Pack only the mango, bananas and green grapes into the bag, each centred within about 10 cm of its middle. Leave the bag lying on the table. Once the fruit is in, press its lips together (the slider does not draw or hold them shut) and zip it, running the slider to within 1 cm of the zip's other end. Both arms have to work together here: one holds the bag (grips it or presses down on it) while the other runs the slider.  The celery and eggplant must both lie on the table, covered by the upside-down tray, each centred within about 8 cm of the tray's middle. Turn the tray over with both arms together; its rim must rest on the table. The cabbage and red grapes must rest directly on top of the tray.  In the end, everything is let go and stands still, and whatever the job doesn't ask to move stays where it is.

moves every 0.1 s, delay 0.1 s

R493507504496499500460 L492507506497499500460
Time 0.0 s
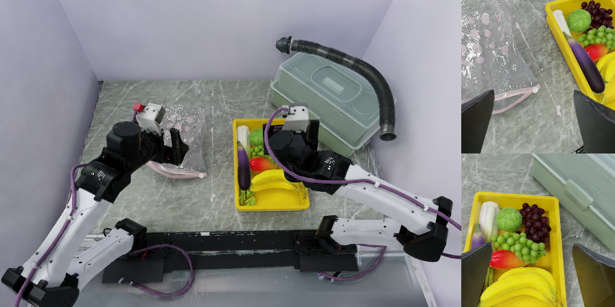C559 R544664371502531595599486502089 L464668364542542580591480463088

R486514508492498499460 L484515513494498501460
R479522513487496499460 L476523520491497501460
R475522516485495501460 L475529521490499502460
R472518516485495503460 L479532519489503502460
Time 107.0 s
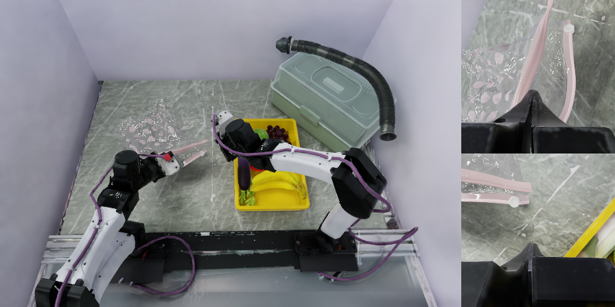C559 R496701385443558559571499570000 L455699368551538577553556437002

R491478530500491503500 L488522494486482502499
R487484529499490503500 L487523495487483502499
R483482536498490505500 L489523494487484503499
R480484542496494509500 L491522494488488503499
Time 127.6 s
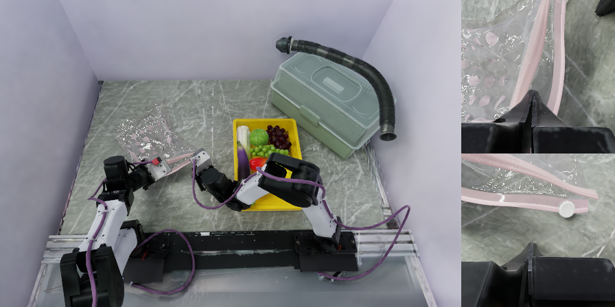C559 R470730372438532571575497566000 L443717368553545572554547430002

R480494525505504507500 L501502498
R485499522504503505500 L504504496
R491504518503503504500 L506505495497502498499
R495510516503503502500 L506507493496502498499
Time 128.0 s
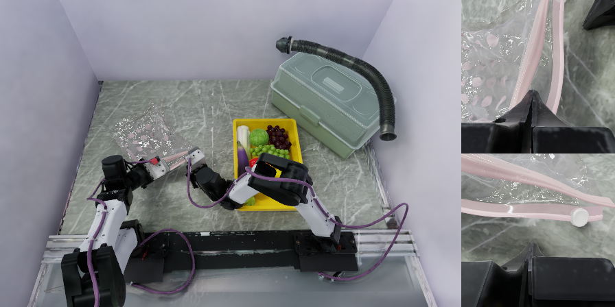C559 R465730375437527573575499566000 L441716369551544574555550433002

R498515514502502501500 L506508492495502498499
R499520513 L506509492495502498499
R502520511500502497500 L508506489497501499499
R503520510499502495500 L509502487499501501499
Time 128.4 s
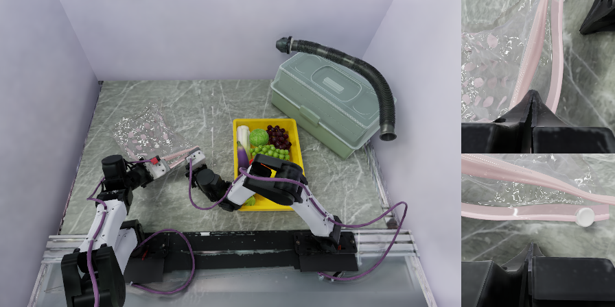C559 R463730376436521574576502565000 L441715370551543575554552434002

R505520509498502493500 L510499485501501502499
R507520508498502493500 L505502485501498503499
R508520507498502493500 L499506486499495505499
R508520506498501493500 L496507488500493506499
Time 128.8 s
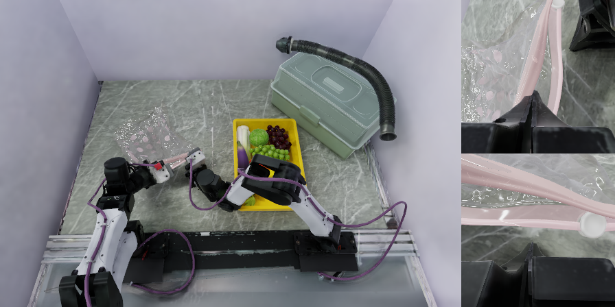C559 R462730376436519574576503565000 L447709366555537575548559435002

R508521506498501493500 L492510492498492505499
R508520505498501493500 L491511494498492504499
R509520505498502493500 L491511495497492504499
R510521505498502492500 L492509495499493504499
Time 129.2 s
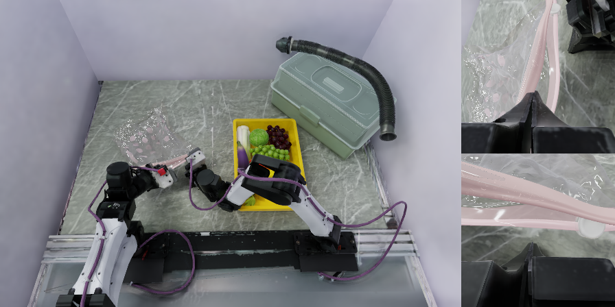C559 R462730376436519574576503565000 L448707365554536576546563438002

R510520504498502493500 L493507495500493504499
R510520503498501493500 L494505495500494504499
R510521503498501493500 L495504496501494504499
R510521503498501493500 L494505497500494503499
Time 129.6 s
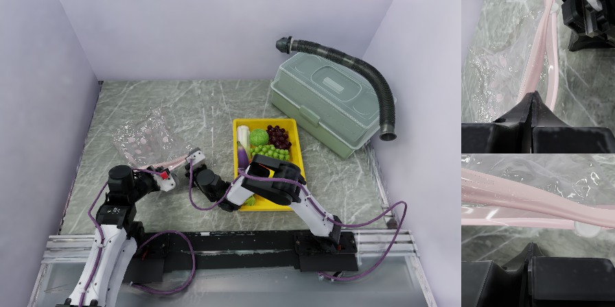C559 R462730376436519574576503565000 L449706363551536578544567440002

R510520503498501492500 L493505499499494502499
R510521503498501492500 L492507501498495500499
R510520503498501492500 L492507502498495500499
R509520503498501493500 L493507502498495500499
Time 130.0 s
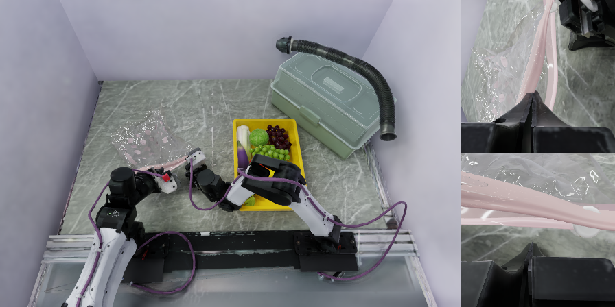C559 R462730376436519574576503565000 L449706362550536579543569441002

R509520503498501493500 L493507501498495500499
R509520503498501493500 L493507502498495500499
R509520503498501492500 L493507502498495500499
R509520502498501492500 L494506501498496501499
R509520502498501492500 L495505501498497501499
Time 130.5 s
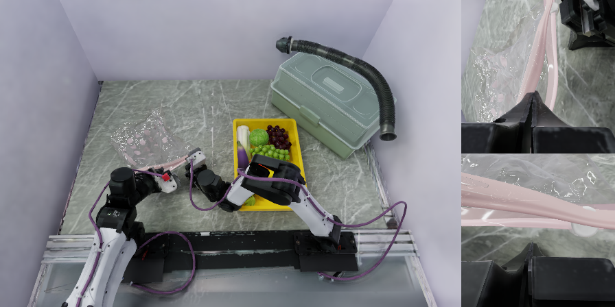C559 R462730376436519574576503565000 L448707362549536579545568441002

R509520503498501492500 L496503501
R510520503497501492500 L497502501
R509520503497501492500 L498501500
R509520502497501492500
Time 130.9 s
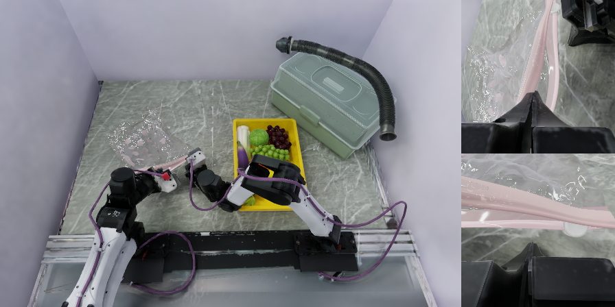C559 R462730376436519574576503565000 L448707362548538580545567441002

R510520503497501492500
R510512501497501492500
R511503498497501492500
R514497494497501492500 L498505503498500498499
R516491490497501492500 L496510506495500496499
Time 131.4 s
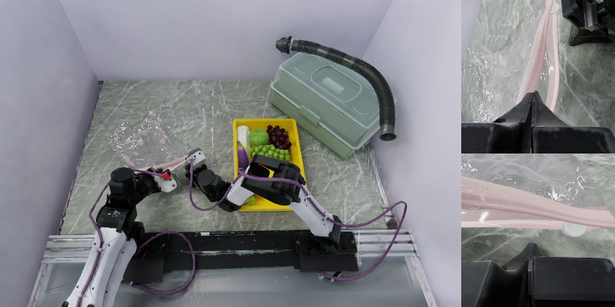C559 R463730376436519574576503565000 L447708362547538580546567441002

R518489486497501493500 L495514509493501494499
R517485484498502495500 L498512510493503492499
R511485488499502498500 L502509511495505491499
R505485492 L504506512497506491499
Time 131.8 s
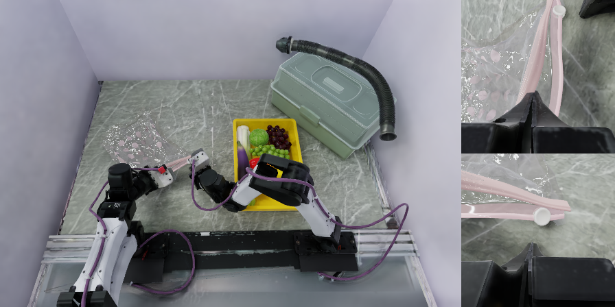C559 R469730372438528573576498565000 L442716364545548575553554434002

R500485496 L504501514500507491499
R499485498 L503502513499506492499
R494485504501502503500 L503498509501505495499
R488486510502501504500 L504495506502504498499
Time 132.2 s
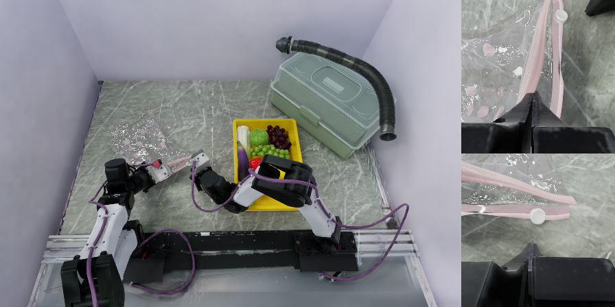C559 R470730372439529574576497565000 L442719367552546572556546431002

R481487517502501505500 L503496502503503500499
R476487523503501505500 L503497501502502500499
R473490526504500506500 L503497501502502500499
R475496527503500506500 L503497500502503500499
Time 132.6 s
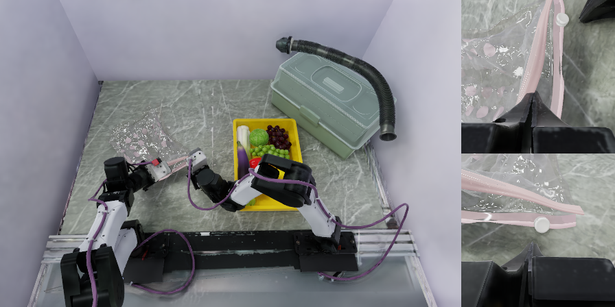C559 R465728374439527574577498564000 L442718368552546572556546431002

R483504522503500504500 L503497500502502500499
R486506515503499503500 L503497500502502500499
R491511509502499502500 L503497500502502500499
R493516508 L502498500
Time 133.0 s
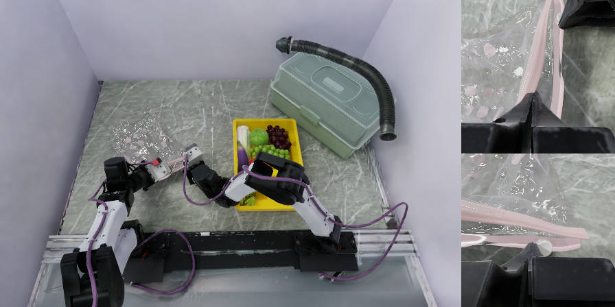C559 R462729378439524575577499563000 L442719367552546572556546431002

R495521507 L502498500
R497526506 L502498500
R499525505 L502498500
R500525504499499496500 L502499500
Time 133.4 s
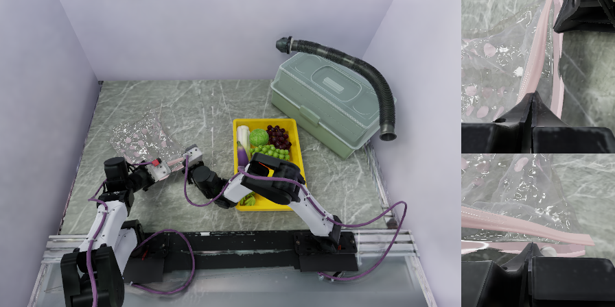C559 R460729379438519576577502563000 L442719367552546572555546431002

R502525503498499494500 L503494499502501500499
R502525503498499494500 L504490497504501502499
R502525503498499493500 L505486496505501503499
R502525503498499493500 L506484495506501504499
